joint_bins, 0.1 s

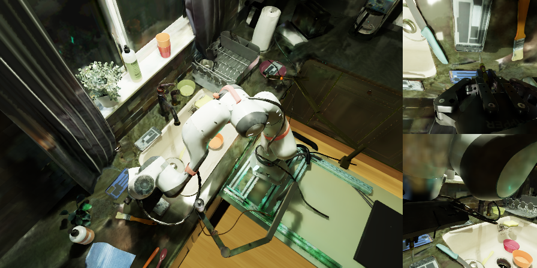R joints 48 27 13 -104 -42 140 82, 589 -397 100, 6 -41 -91, 99 12 1, 19. Camera 652 64 1182, -41 -32 -85, -62 79 0

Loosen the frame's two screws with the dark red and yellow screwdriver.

128 128 128 128 128 128 128 0
